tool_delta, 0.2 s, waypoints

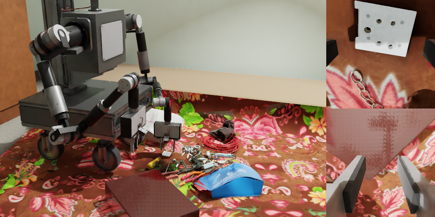R -119 650 1314, -2 100 2, -33 1 -94, 27. L 26 933 1870, 0 100 2, -98 0 22, 67. Camera 967, 0 34 94, 100 0 0

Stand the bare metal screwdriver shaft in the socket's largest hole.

R500500500500500500499 L502504493499500491499
